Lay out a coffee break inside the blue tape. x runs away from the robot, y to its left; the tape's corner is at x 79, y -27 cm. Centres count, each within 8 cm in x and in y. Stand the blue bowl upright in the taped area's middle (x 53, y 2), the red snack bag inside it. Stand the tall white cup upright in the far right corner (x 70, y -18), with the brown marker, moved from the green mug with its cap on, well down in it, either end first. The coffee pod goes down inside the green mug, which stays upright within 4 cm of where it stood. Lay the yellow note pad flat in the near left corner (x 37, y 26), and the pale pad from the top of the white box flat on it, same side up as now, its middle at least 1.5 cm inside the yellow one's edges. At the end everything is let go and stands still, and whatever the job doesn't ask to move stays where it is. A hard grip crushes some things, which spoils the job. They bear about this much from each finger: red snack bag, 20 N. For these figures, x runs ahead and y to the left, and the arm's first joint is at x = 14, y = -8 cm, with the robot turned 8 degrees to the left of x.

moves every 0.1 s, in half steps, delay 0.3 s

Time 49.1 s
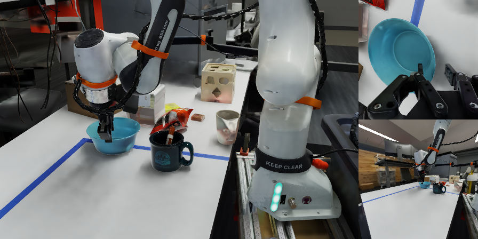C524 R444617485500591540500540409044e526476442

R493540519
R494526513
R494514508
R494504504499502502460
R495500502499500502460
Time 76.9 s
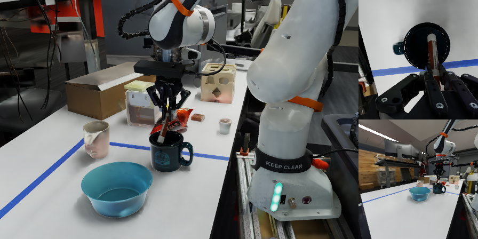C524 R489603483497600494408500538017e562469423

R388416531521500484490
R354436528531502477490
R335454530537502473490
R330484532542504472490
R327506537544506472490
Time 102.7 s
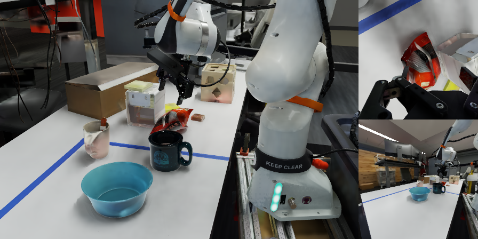C524 R490604528474594523432465565089e550469440

R517518515509490500500
R517516515509490500500
R515516516509490500500
R514514518511490501500
R512512521511490501500
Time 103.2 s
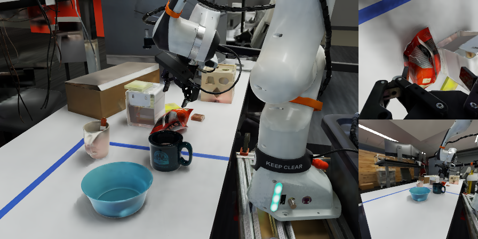C524 R493606529470592526431460561089e549470441

R510512525513490502500
R509512527513490502500
R509514527513488500500
R509514527515488501500
R510516525515488501500
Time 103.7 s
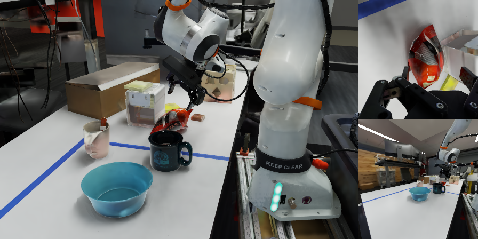C524 R497608528466590529430455556089e548470442

R511516523516488503500
R508514524515486505500
R506514525515486505500
R502510528515488505500
R500508529513492504500
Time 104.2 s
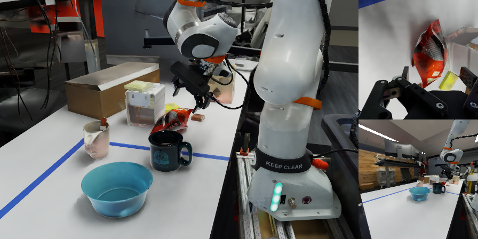C524 R502610528464587534428451549089e546470444

R494506531510494503500
R491504529508494502500
R489502528505496503500
R487502527505496503500
R490502526505496503500
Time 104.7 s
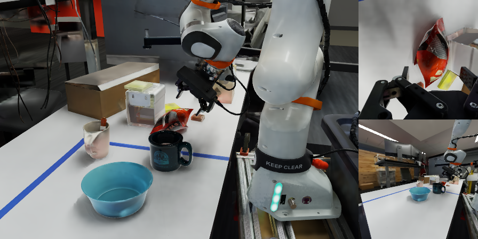C524 R504612528461585537427448544089e547471445

R490502526505498503500
R493504523
R495504515
R497504507
hold
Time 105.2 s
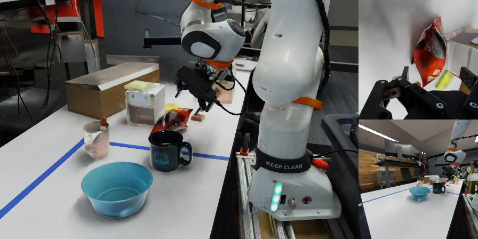C524 R503612530460583538427446542089e546471445

hold
R497498496
R498496495
R497496496
R498496495
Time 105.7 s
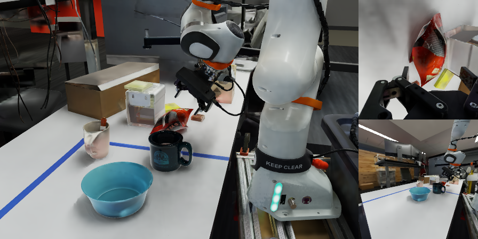C524 R503613532460583538427446541089e544472447

R500496496
R499496497
R501496498
R501496498
R494514504
R486530511
R477550520
R474568532
R476572535
R479572534499498493500
R483562532499498493500
R487552527501498494500
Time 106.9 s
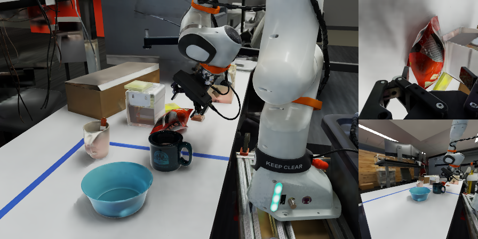C524 R499616533458582539429444542089e540473449

R489544523
R491538520
R491536518
R491534518
R492534516
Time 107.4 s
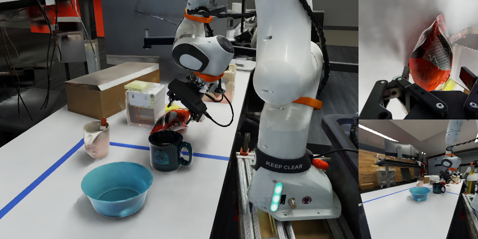C524 R496624536459583538428445542089e530478455

R493532514
R497528512
R498522508
R499518506
R499516506
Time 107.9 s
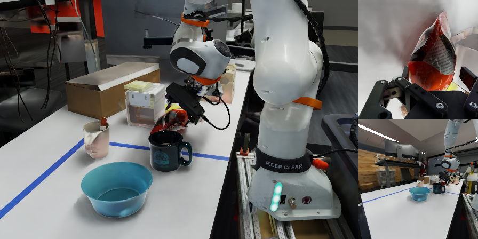C524 R494627538459583538427445541089e526480457

R500514504
R500514504
R500514504
R501510503
R501506503
hold
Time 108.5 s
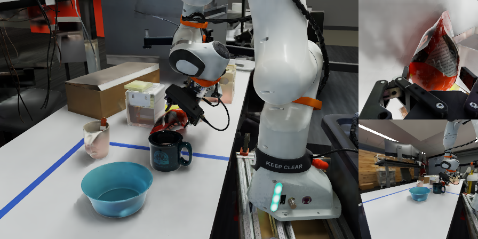C524 R494629539460583538427446541089e525481458

hold
hold
hold
hold
hold
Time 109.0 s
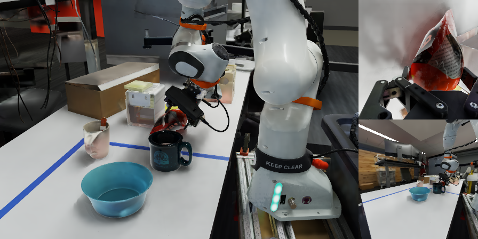C524 R494630539460583538426446541089e524482459

hold
hold
hold
hold
R501498498499500502491
R501498498499500502491
R501498498499500502493
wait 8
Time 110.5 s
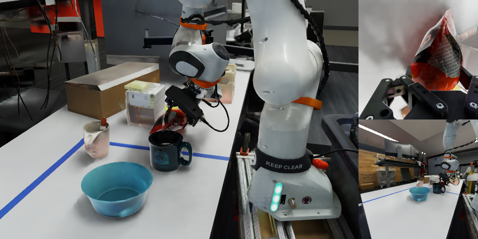C524 R494630540460583539427446541080e524482459

hold
hold
hold
hold
R504482495
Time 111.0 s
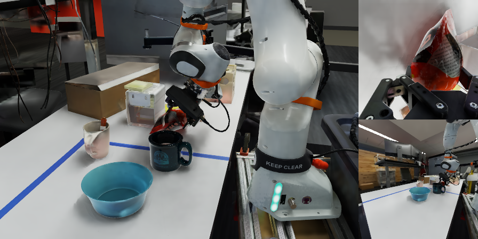C524 R495630539459583538427445541080e524482459

R511462492
R520432485
R527406482501500498500
R521406479500496496500
R510414474498492495500
R502436472496490494500
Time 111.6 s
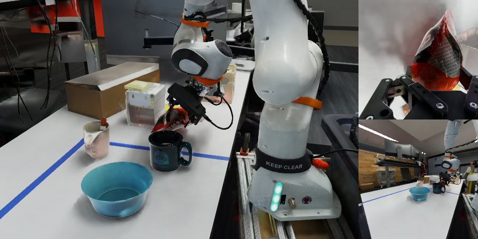C524 R496627538459584537426446541080e528480457

R498454472495490491500
R496466476495490491500
R497472479495490491500
R495476482495490491500
R494476484497490492500
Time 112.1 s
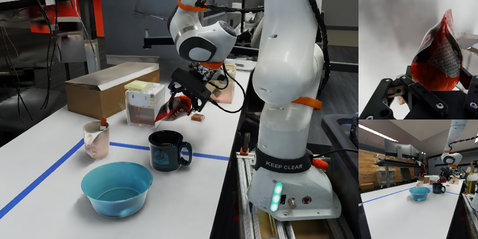C524 R498615534459586531422450536080e539473449

R494476484497490492500
R492474485497490492500
R490474484499490493500
R488474483498490495500
R486474482497488496500
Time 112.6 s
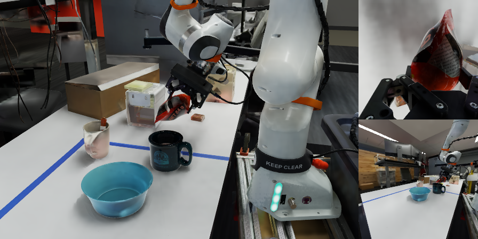C524 R497612529461589523416455530080e544471446

R486476482495488496500
R484474479495484497500
R481472475493482497500
R474468466491478496500
R471462459488474497500
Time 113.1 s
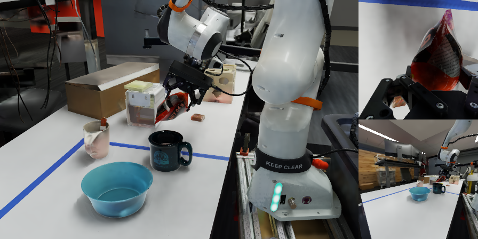C524 R495610525464592517411461523080e549470442

R461456442487468496500
R458450431485464495500
R450444419484462497500
R445440412484462497500
R436440396484462497500
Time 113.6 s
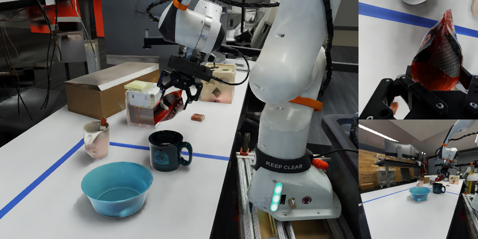C524 R491606516467594503406467508080e555469438

R431440385483460499500
R425448369483460499500
R423454359483460499500
R426470354483462499500
R429482351483464499500
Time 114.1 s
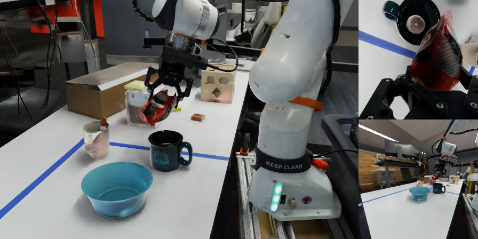C524 R483598495473595483406470486080e562468431

R433498348483466499500
R433508344482468500500
R435524336479466501500
R434536331477466502500
R438548346477466502500
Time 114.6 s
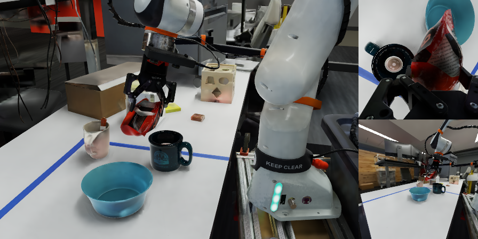C524 R473596466483593467411471465080e563468428

R443556364479468503500
R449556407484476506500
R451552441488484506500
R451536477495492506500
R454520494497498507500
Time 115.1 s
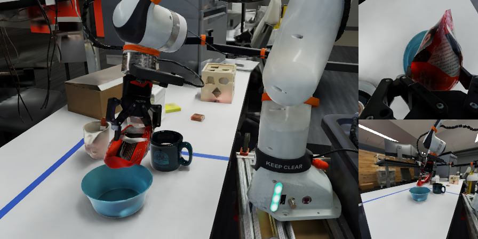C524 R467602438492589454418468453080e558468429

R455508501498500508500
R457502502500500509500
R459500503500500509500
R459500503500500509500
R466500501499500506500
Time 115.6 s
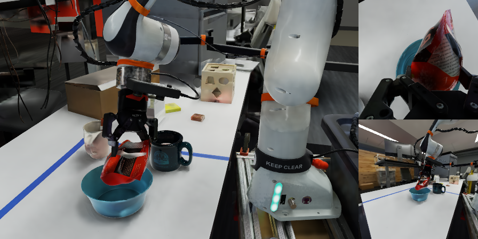C524 R466608430496586450421467449079e549469431

R478504500
R488504501
R497504501
hold
R502498501
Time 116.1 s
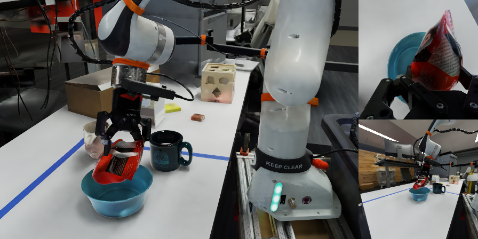C524 R461608431493586450422464449079e546469432

R502496501
R502496501
R502496501
R503496499
R503496499
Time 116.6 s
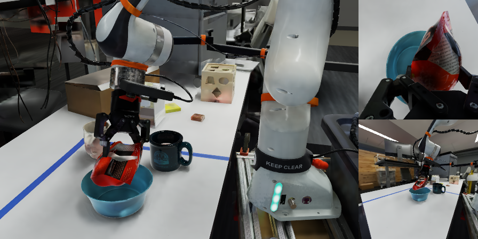C524 R461609431493586450422464449079e545469432

R503496499
R503496499
R500500500
hold
hold
